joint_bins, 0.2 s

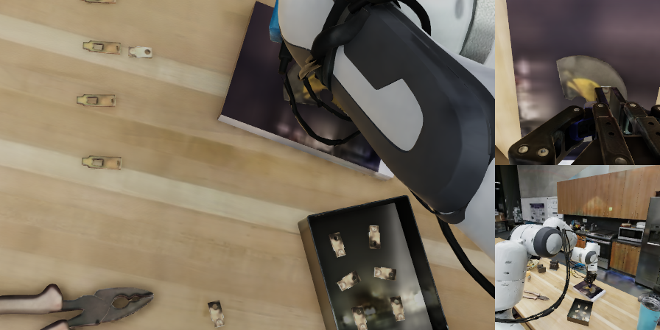R joints -8 17 -1 -112 1 129 100, 603 -90 35, 0 0 -100, 95 -32 0, 11. Camera 297 206 695, 27 -27 -92, -7 -96 26

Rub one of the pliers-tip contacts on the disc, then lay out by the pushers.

126 128 127 128 128 128 125 0
